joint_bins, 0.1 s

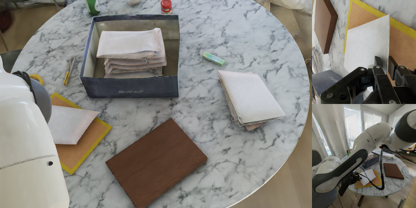R joints 21 66 41 -67 -55 67 77, 467 299 54, -18 -78 -59, 13 58 -80, 17. Camera -10 -192 869, 55 10 -83, 5 -99 -9

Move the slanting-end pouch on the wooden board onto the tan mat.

128 129 128 129 128 128 128 0
